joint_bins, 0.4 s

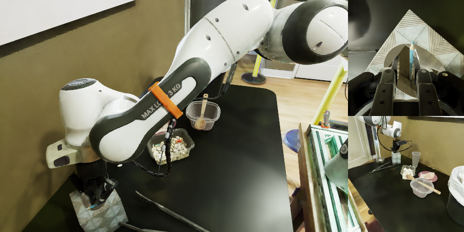R joints 11 58 22 -70 -11 132 -69, 691 371 127, 2 21 -98, 99 11 4, 22. Camera 356 563 654, 32 -73 -61, -93 -38 -4

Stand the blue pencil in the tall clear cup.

127 128 128 127 128 129 128 65
